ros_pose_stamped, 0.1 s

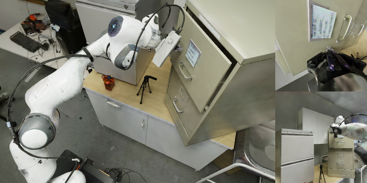R 735 -200 601, 71 -45 -55, -46 31 -83, 0. Camera 110 -346 1106, 51 30 -81, 50 -87 -1
pose: {position: {x: 0.7350, y: -0.1996, z: 0.6015}, orientation: {x: -0.418, y: 0.775, z: -0.413, w: 0.232}}
gripper: {position: 0.0000}

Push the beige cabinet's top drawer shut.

pose: {position: {x: 0.7469, y: -0.2157, z: 0.6036}, orientation: {x: -0.425, y: 0.772, z: -0.413, w: 0.230}}
